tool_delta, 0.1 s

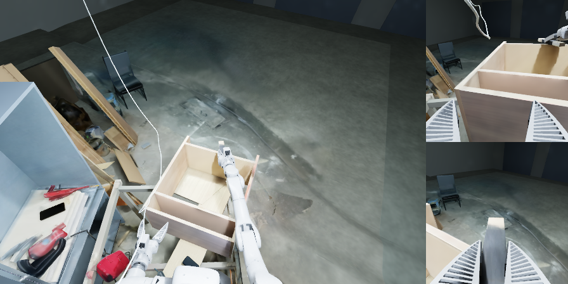R 103 1146 954, -9 44 89, 99 -4 12, 39. L -268 1147 454, 6 37 93, 100 3 -7, 119. Camera 1438, 2 74 67, 100 -3 0

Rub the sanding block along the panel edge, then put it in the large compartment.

R508473511500501500490
